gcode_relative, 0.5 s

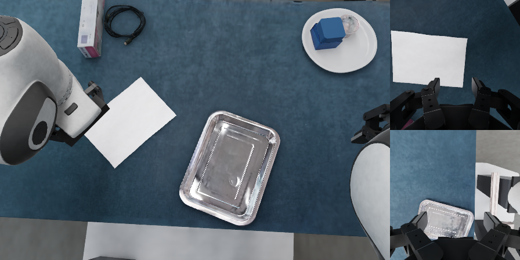R 320 -290 298, -4 3 -100, -100 0 4, 85. L 400 212 141, 0 -1 -100, -81 58 -1, 50. Camera 208 -41 794, 29 3 -96, 9 -100 0

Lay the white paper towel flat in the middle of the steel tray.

T1 G91 G1 X-0.7 Y-4.5 Z0.0
T2 G91 G1 X0.4 Y-0.2 Z-16.1 A-0.4 B0.0 C-2.3 S50.0
